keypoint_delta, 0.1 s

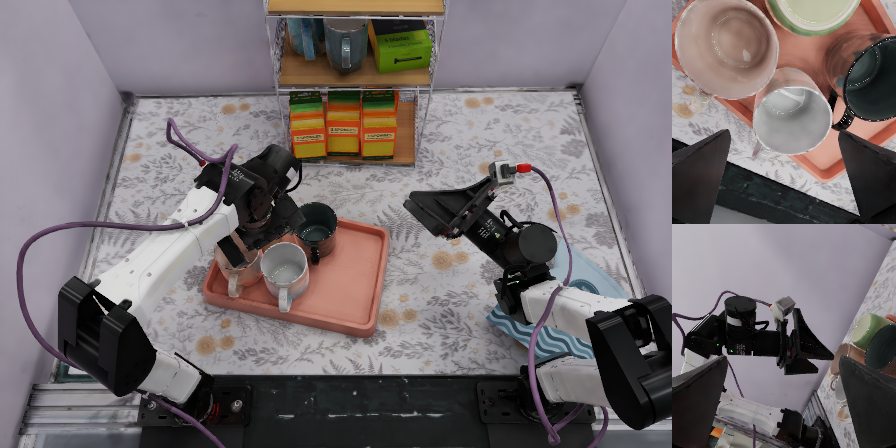R 113 707 457, -73 -29 61, 0 91 42, 90. L -146 807 434, -16 93 35, 82 -8 57, 89. Camera 975, -2 86 50, 100 3 0

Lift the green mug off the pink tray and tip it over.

R500500500500500500500500500 L482480527527516462491496512
